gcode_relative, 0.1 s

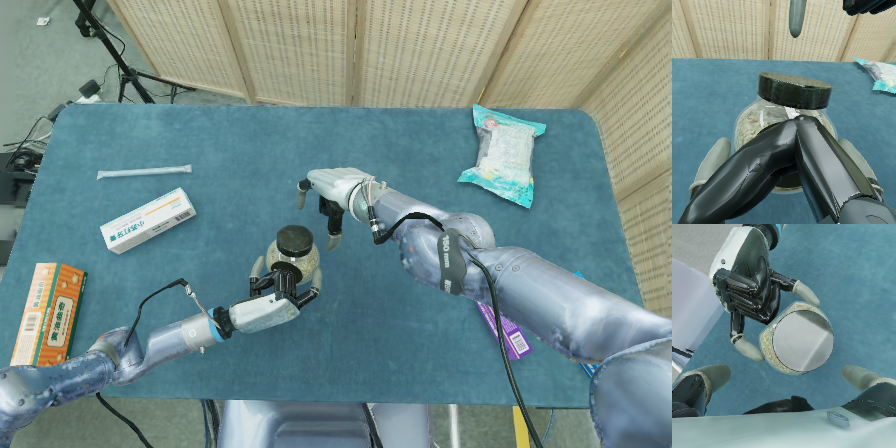R 459 5 234, -47 39 -79, 82 53 -22, 88, tips -11 80 128, -25 156 134, -25 77 86, -40 78 73, -56 70 69. L 409 53 150, 87 -25 -43, -21 -97 13, 94, tips 11 69 133, 25 152 141, 32 71 98, 44 75 81, 57 70 67. Camera 233 -34 850, 35 0 -94, 2 -100 0

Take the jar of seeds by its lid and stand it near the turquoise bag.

T1 G91 G1 X0.0 Y0.0 Z0.0 A0.0 B0.0 C0.0 S93.6
T2 G91 G1 X2.2 Y-5.6 Z0.6 A0.3 B-1.4 C-0.6 S50.5
